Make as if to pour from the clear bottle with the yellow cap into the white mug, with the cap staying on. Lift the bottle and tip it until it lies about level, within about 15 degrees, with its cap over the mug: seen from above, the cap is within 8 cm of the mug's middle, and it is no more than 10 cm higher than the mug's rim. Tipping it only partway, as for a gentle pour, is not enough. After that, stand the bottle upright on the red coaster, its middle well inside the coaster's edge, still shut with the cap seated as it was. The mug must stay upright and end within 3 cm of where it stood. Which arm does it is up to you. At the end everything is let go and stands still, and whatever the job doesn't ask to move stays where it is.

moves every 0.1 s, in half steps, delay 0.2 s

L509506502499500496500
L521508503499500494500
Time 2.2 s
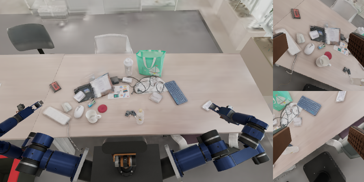C556 R612715359499582557579535450076 L353714371500563578585458533076

L538520503493498489500
L554530503490498484500
L570542502484496475500
L585546502480494470500
L589550503476494471500
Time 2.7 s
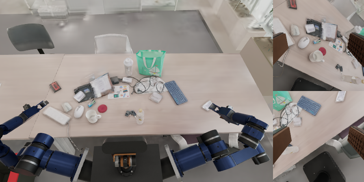C556 R612715359499582557579535450076 L364720373508567574574447541076

L592552507475494471500
L593554509475494471500
L593556511475496471500
L591558511475496471500
L591560509474494469500
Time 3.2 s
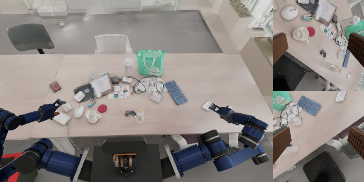C556 R612715359499582557579535450076 L389732376525576560552437558076

L591558511476492469500
L589560511476492469500
L591560511478492468500
L588562508476492469500
L590562507477494466500
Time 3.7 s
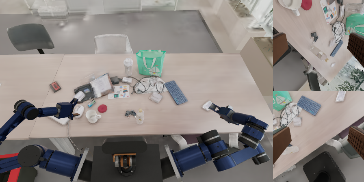C556 R612715359499582557579535450076 L412747382544577547525439575076

L590564505477492466500
L589566501477490466500
L589562503479490466500
L587564504481488465500
L589564501481486465500
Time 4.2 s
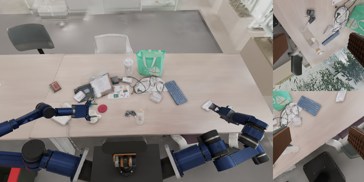C556 R612715359499582557579535450076 L436763386563567539498451587076

L589564495480482468500
L593562494482480469500
L597558491483478473500
L598558487482476476500
L599558482480474476500
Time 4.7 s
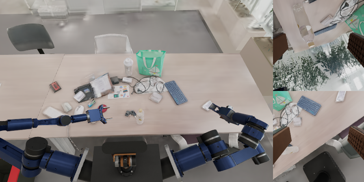C556 R612715359499582557579535450076 L459780389573552544469469590076

L601552484483474479500
L599550484483472481500
L595546485482470484500
L582536482485476487500
L570526483489482488500
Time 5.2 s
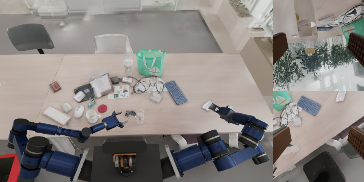C556 R612715359499582557579535450076 L483795388568547557440491579076

L548516486492488492500
L530506489495492497500
L515500494
L507498496
hold
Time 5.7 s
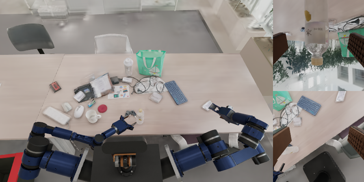C556 R612715359499582557579535450076 L494799385564547561431500572076

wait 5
L508506506
L516512515
L532522531
L548532544
L552534547
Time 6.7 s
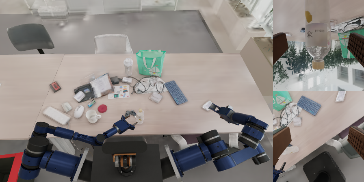C556 R612715359499582557579535450076 L497803389563547561430500572076

L552534547
L544526537
L533520527
L523514519
L515508513
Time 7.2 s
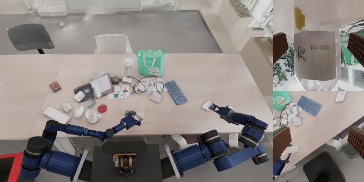C556 R612715359499582557579535450076 L509811400563547561430500572076

L508504506500500498474
L502500501500500500474
L500500500500500500482
L500500498500500500489
L500500500500500500489
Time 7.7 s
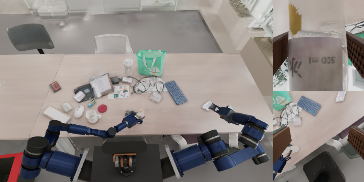C556 R612715359499582557579535450076 L511812402564547561430500572062

L502500500500500500489
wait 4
L500486500
L500472500
L482446502497498495490
L466426502494496491490
L431434504490494486490
L402446505487490479490
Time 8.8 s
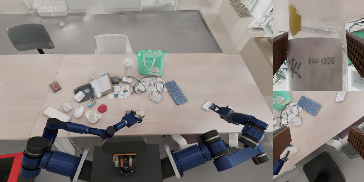C556 R612715359499582557579535450076 L508802401564547561429505571061

L389468508484486477490
L387486509482486476490
L391498508481486474490
L395504507481484472490
L405508506481484474490
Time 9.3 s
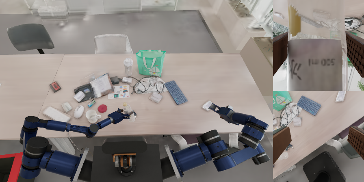C556 R612715359499582557579535450076 L481793402568540561427535559061

L413510507484486475490
L419512505481486474490
L423514504481484472490
L427514503480482468490
L431518502476484467490
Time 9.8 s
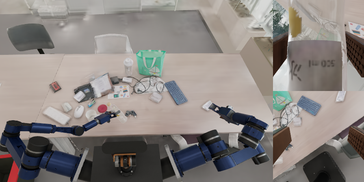C556 R612715359499582557579535450076 L458796403569533564434565538061

L437518503476484467490
L441514504477482466490
L451516502475480465490
L459516502475480463490
L469512501475482463490
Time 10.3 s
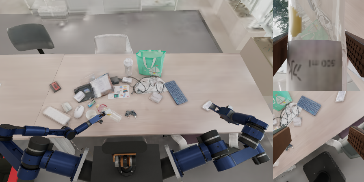C556 R612715359499582557579535450076 L442799404567525570457590509061

L475512500475482463490
L484510500477484466490
L492508500479486472490
L498504500485490481490
L500502500493494487490
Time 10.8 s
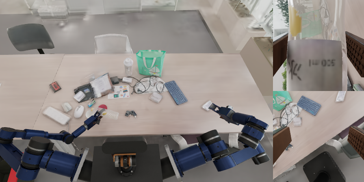C556 R612715359499582557579535450076 L436802404562520575490598482061

L500500500497498495490
hold
hold
hold
hold
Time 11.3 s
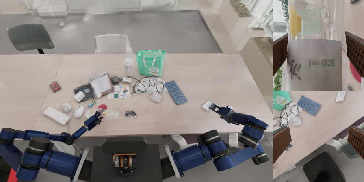C556 R612715359499582557579535450076 L436802404562520576495598479061

L500498500499498504490
L498498500498496509490
L496494501496494515490
L497492503494490526490
L495490505493488531490
L493490506491488533490
L494486508492488535490
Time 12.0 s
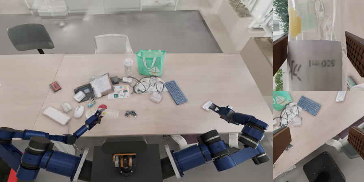C556 R612715359499582557579535450076 L435801405551533579478594474061

L494486510490488537490
L491486513489486540490
L491484514489484542490
L492486518489486542490
L495484522489488542490
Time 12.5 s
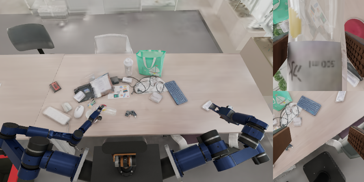C556 R612715359499582557579535450076 L429797410520554582449577462061

L494484526488488544490
L492488529488488544490
L491490533490488544490
L490494537490486544490
L487500540490486544490
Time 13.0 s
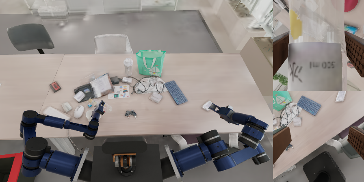C556 R612715359499582557579535450076 L424794419483563576430546446061

L487506540488488544490
L483520541488488544490
L484530543488486544490
L488552534490490533490
L493570524493494520490
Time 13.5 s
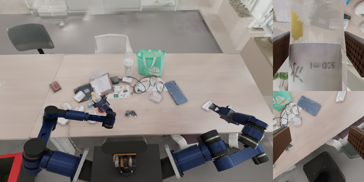C556 R612715359499582557579535450076 L417796432446553565427510432061

L499566506494498510490
L503554495
L502540493
L501530494
L501522496
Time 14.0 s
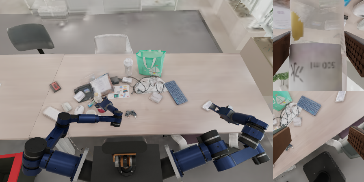C556 R612715359499582557579535450076 L416810436440549563429502430061

L501516496
L503510495
L503506497
L501506498
L501504496
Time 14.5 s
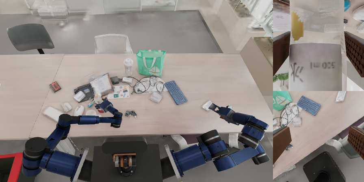C556 R612715359499582557579535450076 L416813435440549563429502430061

L501504496
L501506498
hold
hold
hold
L500500500498500500515
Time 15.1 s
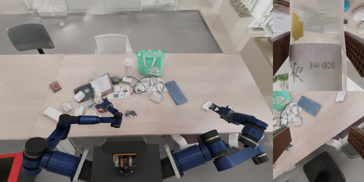C556 R612715359499582557579535450076 L416813435440550563428502430061

L502500500498500500515
L502500500500500500512
hold
hold
hold
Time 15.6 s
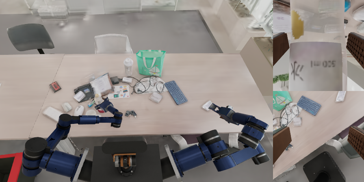C556 R612715359499582557579535450076 L416813435440550563428501430074

hold
L506494492
L511488487
L525476475
L537462464
L547448456
L550438451
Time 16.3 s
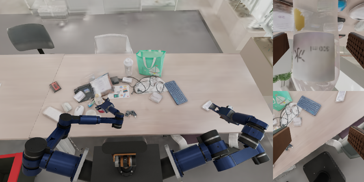C556 R612715359499582557579535450076 L420808430439550562429500430074

L546440460
L538446468
L525462477
L516476488
L507490494
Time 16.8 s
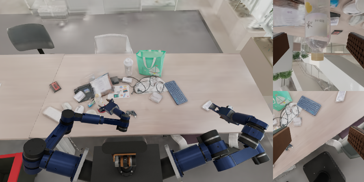C556 R612715359499582557579535450076 L431793420440550562428501430074

hold
hold
hold
hold
hold
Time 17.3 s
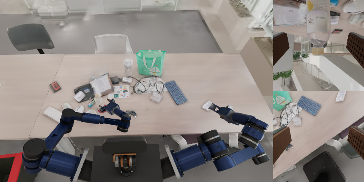C556 R612715359499582557579535450076 L432792419440550562428501430074

hold
hold
hold
hold
hold
